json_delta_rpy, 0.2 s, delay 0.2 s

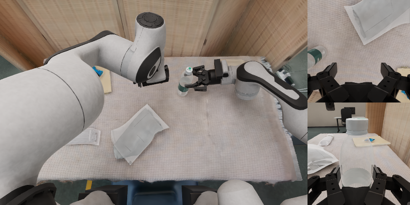R 579 -170 131, 2 97 -25, 100 -2 0, 56. L 501 10 241, 2 3 -100, -23 97 2, 84. Camera 144 -14 873, 39 2 -92, 0 -100 -2

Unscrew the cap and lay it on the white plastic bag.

{"right": {"grip": 0.19}, "left": {"position": {"x": 8.1, "y": -20.0, "z": 5.0}, "rotation": {"roll": 0.0, "pitch": 0.1, "yaw": -3.7}, "grip": 1.00}}
